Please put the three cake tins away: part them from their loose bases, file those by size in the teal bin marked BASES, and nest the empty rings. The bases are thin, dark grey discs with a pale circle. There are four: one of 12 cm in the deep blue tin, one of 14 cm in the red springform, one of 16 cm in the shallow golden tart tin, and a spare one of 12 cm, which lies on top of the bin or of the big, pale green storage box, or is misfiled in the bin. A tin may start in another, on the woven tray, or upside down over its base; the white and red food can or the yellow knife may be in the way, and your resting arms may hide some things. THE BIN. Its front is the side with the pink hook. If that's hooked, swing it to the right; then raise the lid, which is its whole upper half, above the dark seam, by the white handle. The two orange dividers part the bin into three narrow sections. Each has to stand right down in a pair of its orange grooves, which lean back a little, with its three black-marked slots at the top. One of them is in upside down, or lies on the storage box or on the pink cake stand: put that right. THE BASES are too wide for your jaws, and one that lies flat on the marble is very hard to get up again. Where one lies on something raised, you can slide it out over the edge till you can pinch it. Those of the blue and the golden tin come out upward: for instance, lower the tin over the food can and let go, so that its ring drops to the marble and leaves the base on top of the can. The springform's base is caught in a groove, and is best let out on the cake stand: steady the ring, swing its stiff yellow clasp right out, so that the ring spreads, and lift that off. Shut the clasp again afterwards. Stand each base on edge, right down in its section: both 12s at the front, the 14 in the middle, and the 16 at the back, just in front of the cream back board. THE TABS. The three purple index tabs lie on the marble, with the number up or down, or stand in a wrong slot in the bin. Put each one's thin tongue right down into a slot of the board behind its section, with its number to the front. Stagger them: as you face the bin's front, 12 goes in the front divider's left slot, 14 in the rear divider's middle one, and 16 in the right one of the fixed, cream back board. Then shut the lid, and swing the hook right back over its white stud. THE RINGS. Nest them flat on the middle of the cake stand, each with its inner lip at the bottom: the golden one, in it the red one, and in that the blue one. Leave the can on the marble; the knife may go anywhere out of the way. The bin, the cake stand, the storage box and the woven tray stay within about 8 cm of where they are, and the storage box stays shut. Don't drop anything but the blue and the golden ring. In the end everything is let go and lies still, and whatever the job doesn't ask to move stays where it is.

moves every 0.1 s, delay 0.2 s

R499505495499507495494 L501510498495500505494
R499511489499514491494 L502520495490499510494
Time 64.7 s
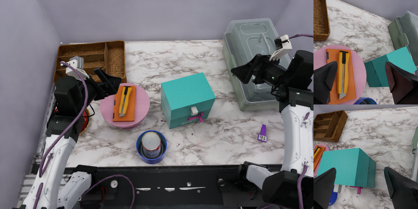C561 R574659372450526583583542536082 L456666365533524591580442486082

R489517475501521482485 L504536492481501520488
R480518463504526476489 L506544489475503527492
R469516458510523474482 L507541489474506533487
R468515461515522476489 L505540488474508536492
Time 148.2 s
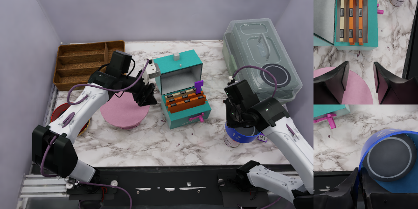C561 R566692335501587550600497503004 L497686359583554514529481406041

R500511504
R499514503
R499516503
R499517503
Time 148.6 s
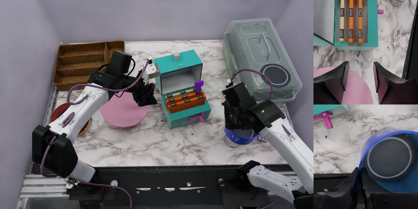C561 R566696335502587549600496502004 L497686359583554514529481406041

R499517503
R500517502501499499497
R500516500
R500510501
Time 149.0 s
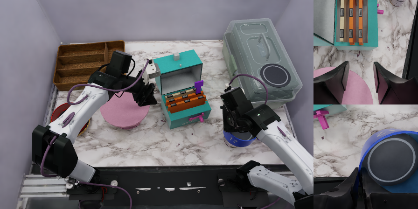C561 R566703335502587549600496502004 L497686359583554514529481406041

R499504501
R499499502
R499498501
hold
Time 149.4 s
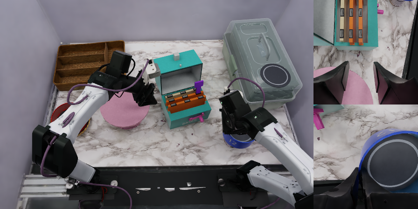C561 R567707335503587549600495502004 L497686359583554514529481406041

hold
hold
hold
R500500500500499500515
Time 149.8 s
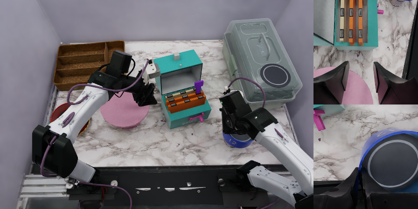C561 R567706335503587550600496502004 L497686359583554514529481406041

R500500500500499500515
R500500500500500500513
hold
hold
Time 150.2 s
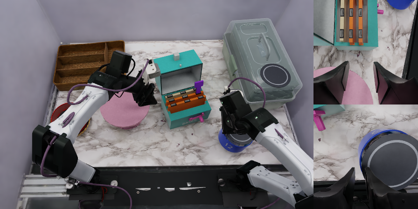C561 R567706335503586551600495502017 L497686359583554514529481406041

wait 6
R500488498 L511501498507506499500
R500475497498500500500 L522502496514512498500
R500463497 L537506490523521496500
R499456498499499500500 L550507485531529494500
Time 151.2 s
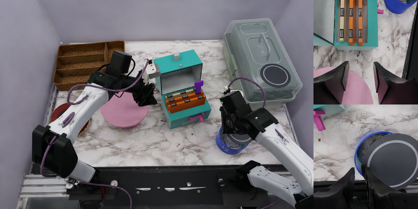C561 R567705335503586550600495502017 L497687359583554514528481406041

R502462501499497500505 L554507483537532492500
R505470503498496500505 L554505484540533489500
R514478514498495499512 L553504485541532487500
R520482524499495500508 L552503486542532485500
